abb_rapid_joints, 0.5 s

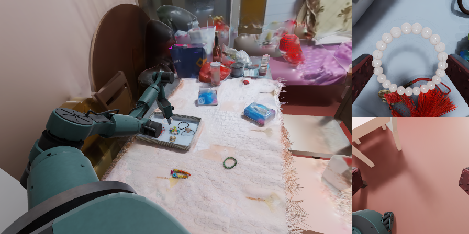R joints 68 -84 70 132 -19 -61 -157, 354 -412 39, 64 1 -77, -1 -100 -3, 86. L joints -141 -64 76 -55 -10 100 41, 561 741 45, 0 0 -100, -25 -97 0, 61. Base. Head 52 42. Camera 189 40 668, 42 67 -62, 76 -62 -16
T_ROB_R: MoveAbsJ [68.2,-83.8,69.6,131.9,-19.5,-61.1,-156.8], vmax, fine, tool0;
T_ROB_R: g_MoveTo 86.0;
T_ROB_L: MoveAbsJ [-141.5,-63.8,75.9,-54.5,-9.9,100.1,40.9], vmax, fine, tool0;
T_ROB_L: g_MoveTo 61.2;
Set_base [0.0,0.0,0.0];
Set_head [52.2,42.4];

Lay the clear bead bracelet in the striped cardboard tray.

T_ROB_L: MoveAbsJ [-140.7,-64.1,76.1,-51.8,-10.2,96.5,40.9], vmax, fine, tool0;
T_ROB_L: g_MoveTo 21.0;
Set_head [52.1,42.4];
